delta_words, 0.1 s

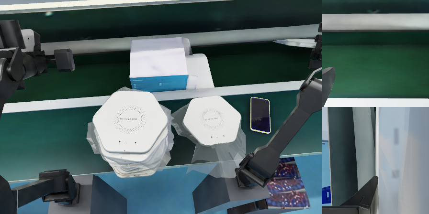R 685 648 694, 34 57 75, -1 80 -60, 16. L -347 476 449, -8 64 77, 100 1 10, 86. Camera 764, 0 86 50, 100 0 0

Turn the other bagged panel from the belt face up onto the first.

R right 2 up 5 tipright 1 close 16
